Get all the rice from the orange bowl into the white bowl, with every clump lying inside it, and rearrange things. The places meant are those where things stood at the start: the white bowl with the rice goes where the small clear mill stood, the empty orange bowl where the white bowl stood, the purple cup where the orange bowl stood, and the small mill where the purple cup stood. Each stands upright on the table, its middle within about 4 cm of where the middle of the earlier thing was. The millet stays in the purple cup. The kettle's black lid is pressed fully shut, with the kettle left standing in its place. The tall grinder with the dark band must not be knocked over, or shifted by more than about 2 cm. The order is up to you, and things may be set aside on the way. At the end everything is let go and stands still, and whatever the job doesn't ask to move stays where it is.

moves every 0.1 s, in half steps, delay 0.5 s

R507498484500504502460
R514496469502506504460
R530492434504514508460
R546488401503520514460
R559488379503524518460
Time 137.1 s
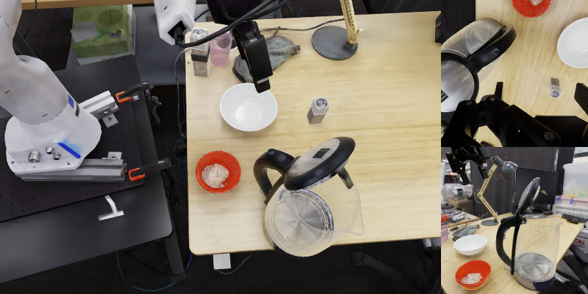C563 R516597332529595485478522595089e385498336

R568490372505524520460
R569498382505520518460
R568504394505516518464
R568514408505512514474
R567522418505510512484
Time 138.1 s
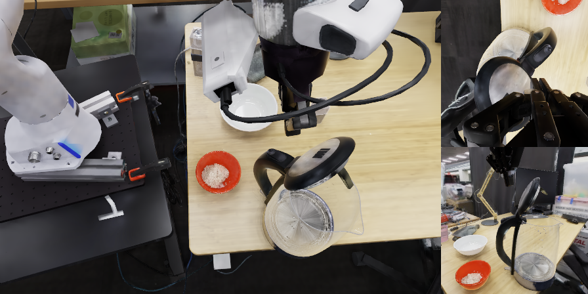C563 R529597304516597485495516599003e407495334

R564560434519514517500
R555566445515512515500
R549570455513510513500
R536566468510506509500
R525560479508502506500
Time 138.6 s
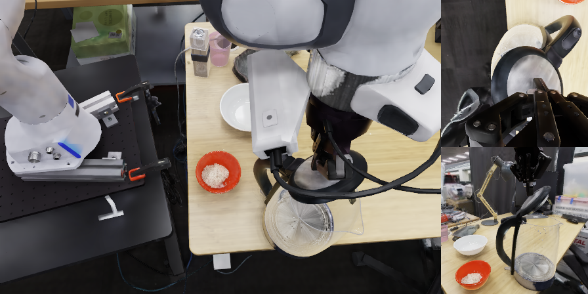C563 R539604293509599491502509600000e426498333

R515564487506500504500
R508570492504498504500
R506568496
R504574498
R502574498
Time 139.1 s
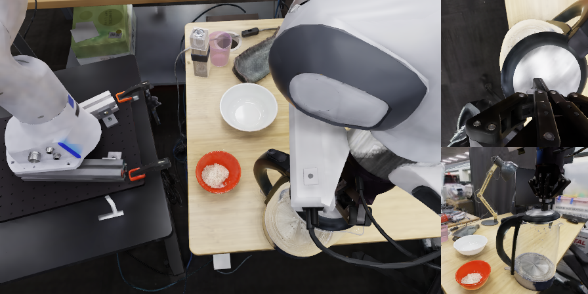C563 R546615285502600498509502600000e443504331

R502574500
R502574500
R500574500
R500574500
R500574500
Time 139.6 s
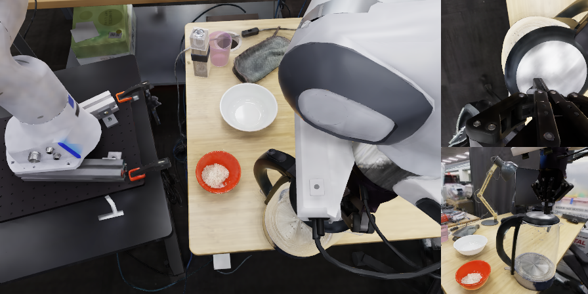C563 R548617283501600498509502600000e445505331

R500574500
R500574500
R500552500
R500532500
R482498505508498504500
R463462510510496505500
R408474523522490503540
R362486534530486502540
R325512544536484498537
R305534552538482496527
R310562559536482496518
R324582562534484494509
R362610558527486492500
R393630550521490491500
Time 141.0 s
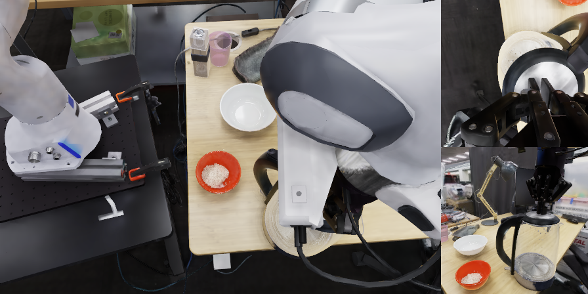C563 R538616285498600506505494600017e441503330

R432630536512494493500
R461624524506496494500
R485600509
R500580504
R506556500
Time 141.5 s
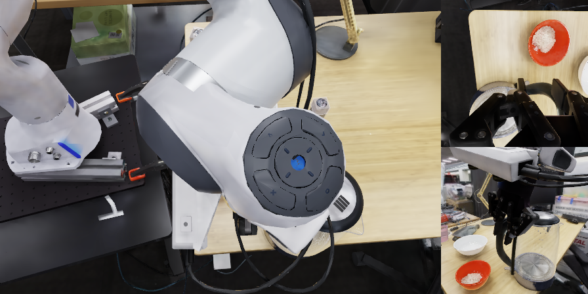C563 R507631294495596527496473596040e429499329

R508538496498500494500
R510520495498500494500
R510508493498500494500
R510502493498500494500
R510500493498500494500
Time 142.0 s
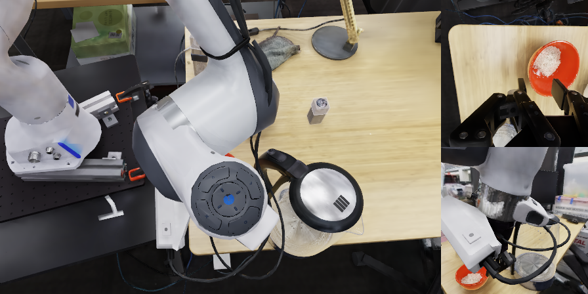C563 R499651299495595532494468595040e437502328

R510500493
R510500495
R506500494
R504500496
hold
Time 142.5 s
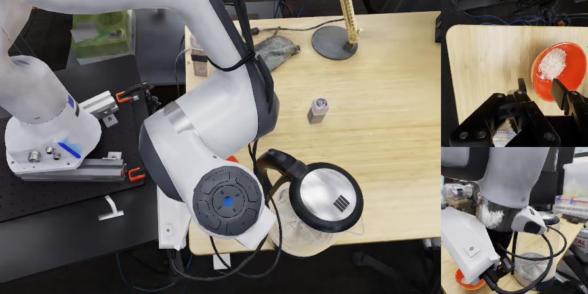C563 R499654299495595531494468595040e441503327

hold
hold
hold
R498516506
R497534512
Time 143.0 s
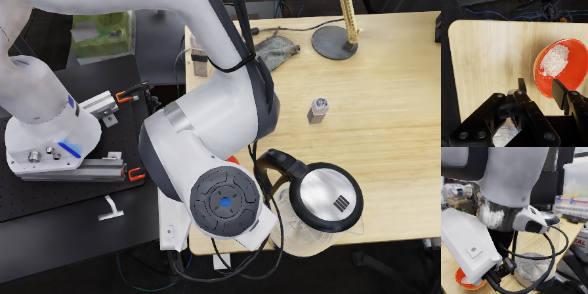C563 R500654298498595531493469595040e441503327

R495560520
R490580525
R489578523
R487570517
R491548510
R496532504
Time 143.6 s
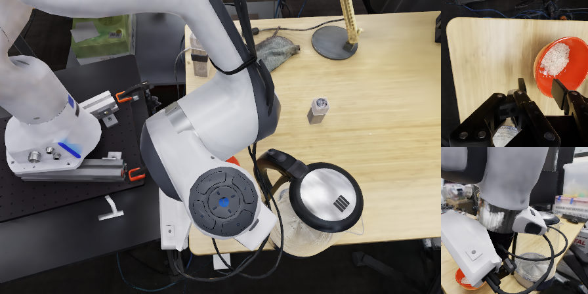C563 R501656299499595531493469595040e442504327

R502516500500500500460
R504506498500500500460
R506502496500500500464
R506502496500500500473
R506502496500500500483
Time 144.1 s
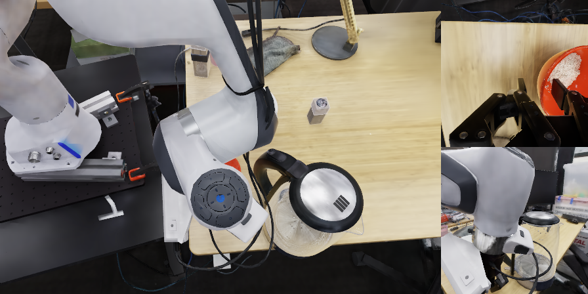C563 R499668303497595531493469595040e451509326

R504502498500500500493
R502504498
R502504498
R504488500
R506474502
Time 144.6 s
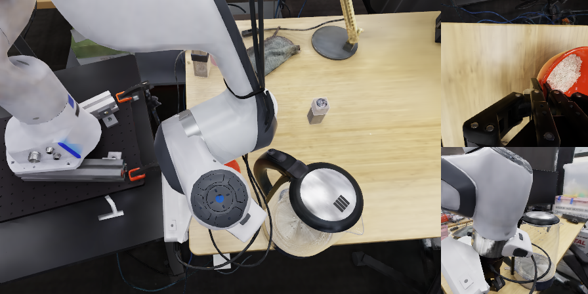C563 R499670304497595531493469595005e452510326

R508452504
R508434508
R503426512
R501424516
R495434518
R489446519
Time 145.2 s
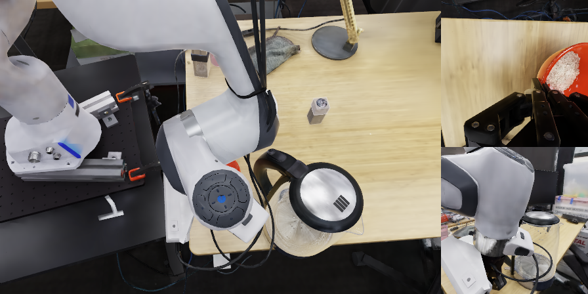C563 R500669303498595531493469595004e451509326

R483460519
R479470519
R477476519
R475478517
R481478515
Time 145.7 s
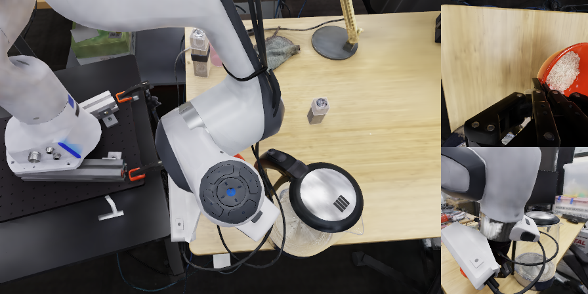C563 R504662302499595530492470595004e447507327

R487482511
R494488506
R498496502
hold
R502506496
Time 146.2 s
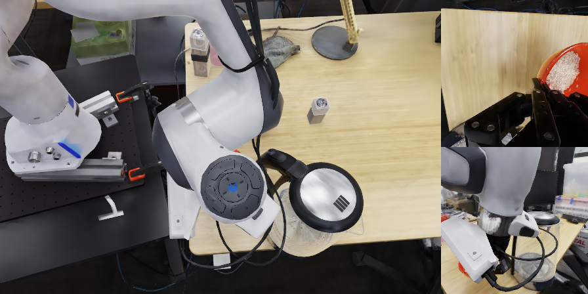C563 R503659304498595531493469595004e445505328

R502506496
R504506496
R504506496
R504506496
R504506496
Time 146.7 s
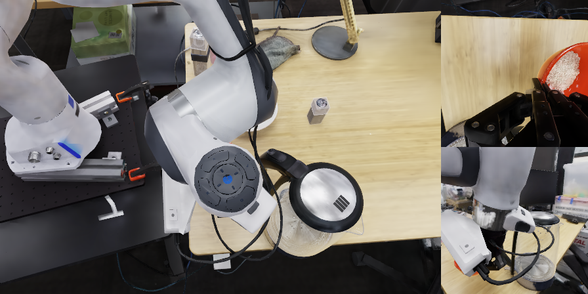C563 R501657305498595531493469595004e441503329

R504506496
R504506496
R504504496
R506504496
R504502496
R504500498
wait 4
R495494518494496500496
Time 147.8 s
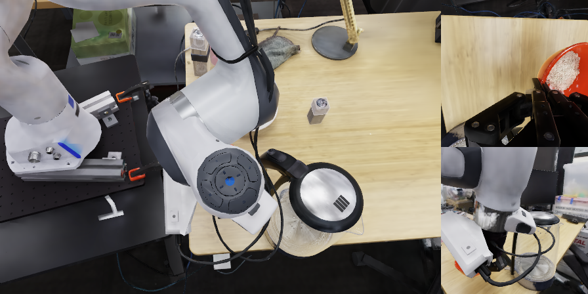C563 R501657305497595531493469595004e442504329

R492490532490494501496
R486476569476486505496
R478462601466482506496
R482446635451474507496
R489434656444470507496
R507430649438466506496
R522432636436466504496
R544440609435466508496
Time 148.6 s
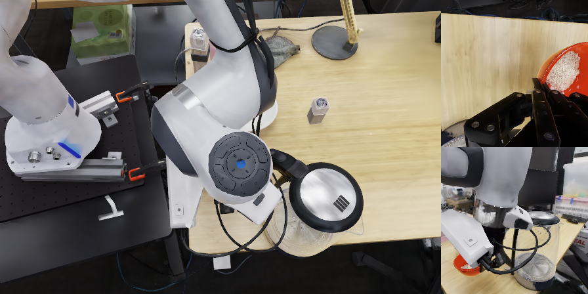C563 R501657308492597525489474596004e441503331

R565446580433466510496
R597454554431468512496
R620466539431468514496
R620482533429472516496
R612494533429476514496
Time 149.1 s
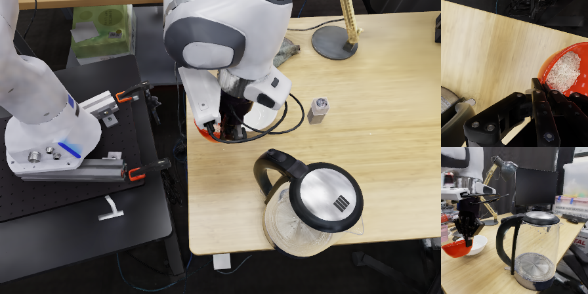C563 R503648334484597485467509594004e433499341

R586502537429484510496
R562506542430490506496
R537506546432496502496
R521506549434498498496
R513506547438500496496
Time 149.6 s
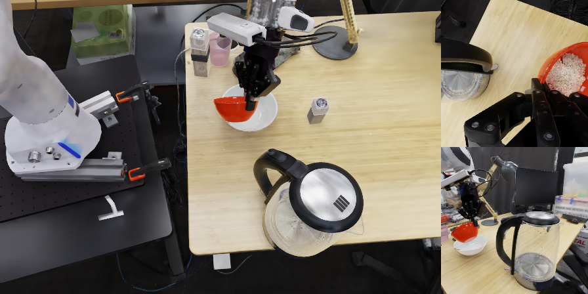C563 R518638344486581443446542573004e442505353

R511504545442500495496
R510504541446500495496
R510502541446500495496
R510502541446502495496
R509504545444502495496
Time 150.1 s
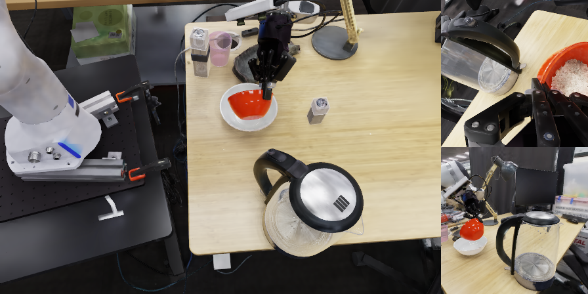C563 R526638351488550414440565547004e457520370

R507506547444500495496
R507508547446500495496
R508506539456500493496
R508506533466500494496
R509502521480502495496
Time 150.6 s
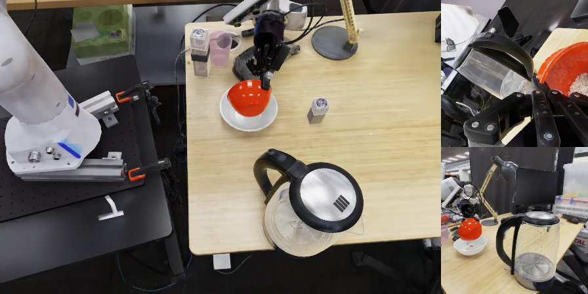C563 R526638358489521403441578523004e462538384

R507496514488502497496
R506492508494502498496
R504490506
R500492506
R498494506
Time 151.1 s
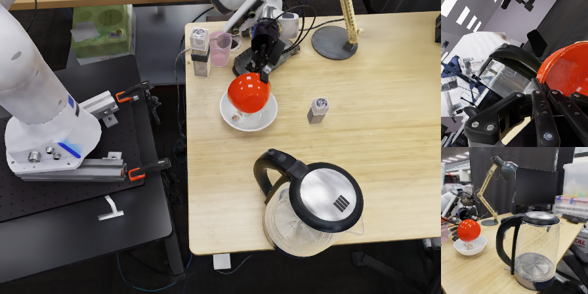C563 R526640364490495401443582501004e464557394

R498496504
hold
hold
hold
hold
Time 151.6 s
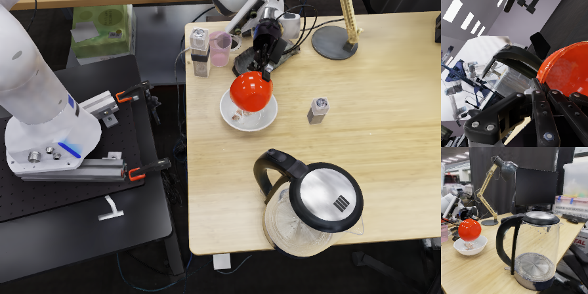C563 R527639365489492401444583500004e464560395

hold
hold
hold
hold
hold
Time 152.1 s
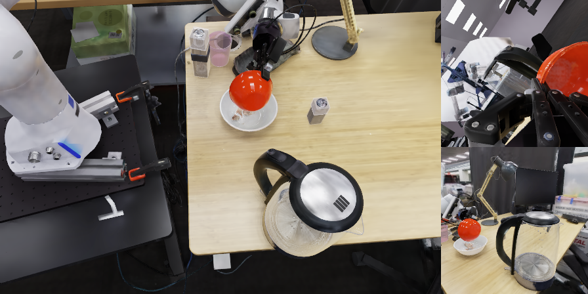C563 R527639366489491401444583498004e464561396

R501500490510500501496
R505500480522500501496
R513498459544500503496
R516494439564500504496
R513488421580502507496
R503482414588504507496
R495484418592500510496
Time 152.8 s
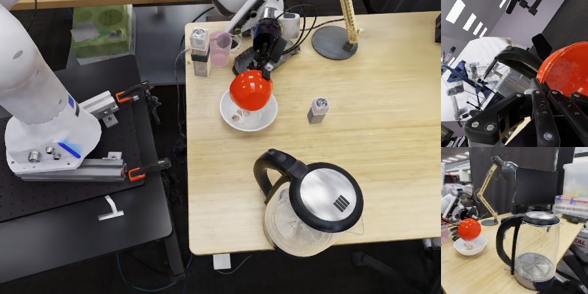C563 R527639365489491401444583499004e464559395

R486488425591496512496
R484494435589490515496
R481500445585486517496
R485506457581478521496
R490510467579472523496
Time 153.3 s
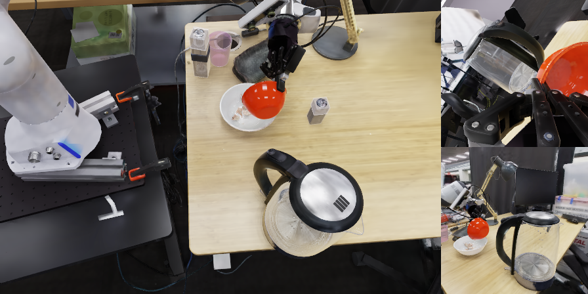C563 R536639355489524404441577526004e465541384

R495516480573464526496
R499518488568458528496
R504520496562454528496
R510524501560450530496
R514526503558450530496
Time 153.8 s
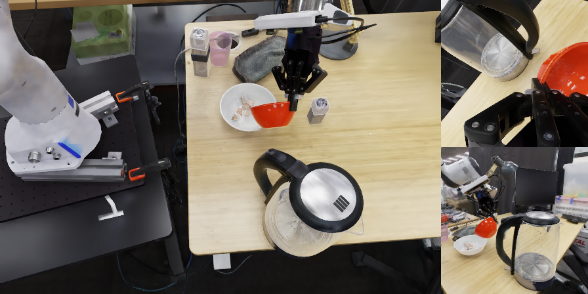C563 R540638341488566426430548554004e460519362

R520530501556448527496
R530534500556448527496
R542540499556448527496
R552554497556450527496
R558566495554450527496
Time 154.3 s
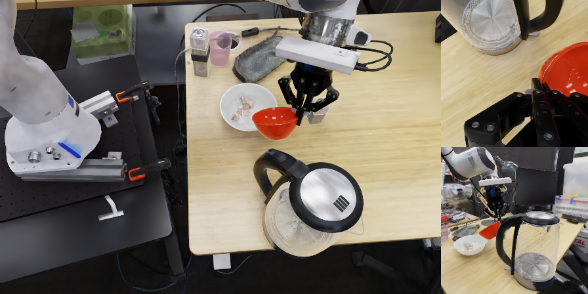C563 R544642336487587452411510544004e457513349

R552582497548456527496
R548594503545462525496
R535594512533474518496
R527586520525484512496
R519566523516494507496
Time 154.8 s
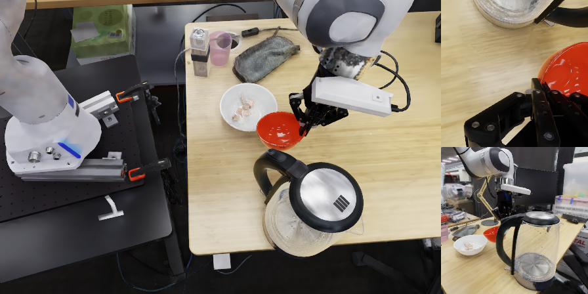C563 R548648333480595477402482510004e463517340

R513546525512498503496
R511526521508502500496
R509516519508502498496
R507510516506502498496
R505510514506504498496
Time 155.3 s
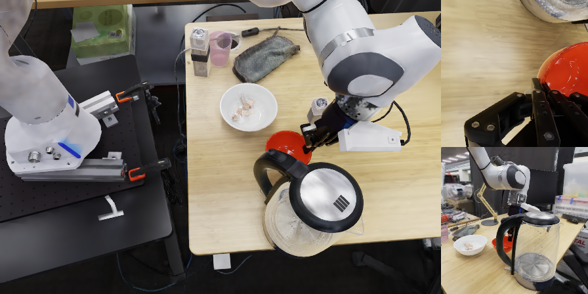C563 R553664330470595490406469485004e474531333

R499508514506504498536
R493508516506504498536
R493508516506504498534
R493506516506504496525
R495502514506504496515
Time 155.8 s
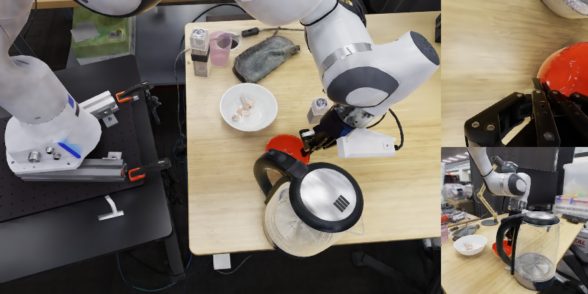C563 R554670331469595492407468482004e477536332

R497500514506504496506
R497500514506504496500
R497500514506504496500
R497500512504504496500
R498500508
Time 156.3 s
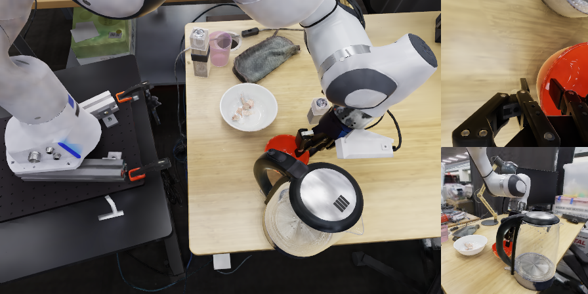C563 R553671331468594492407467482037e478537332

R498498504
R496494502
R498492502
R498492500
R498494500
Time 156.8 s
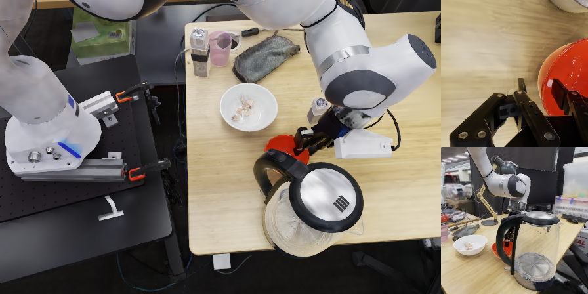C563 R553671333468595494407468483040e478536332

hold
hold
hold
hold
hold
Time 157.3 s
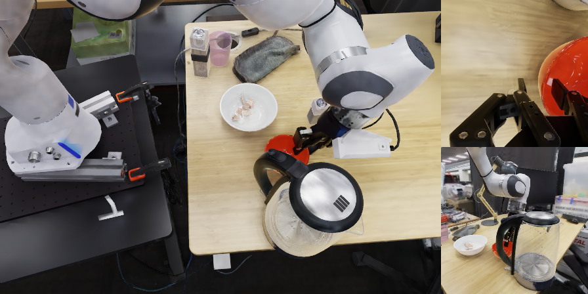C563 R553671333469595495407469483040e477536331

hold
R510484501
R518466503
R519436523498506498500
R515410543496512498500
R479408583490526497500
R441416615486538495500
R408434637482546495500
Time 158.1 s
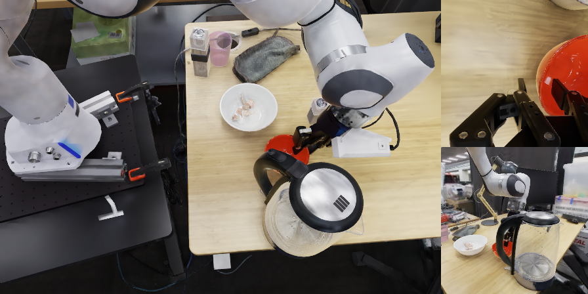C563 R553670333470595495406469484040e476535331

R389444644480550493500
R387450641481552489500
R388452636481554487500
R392452632481556485500
R396450632481556485500
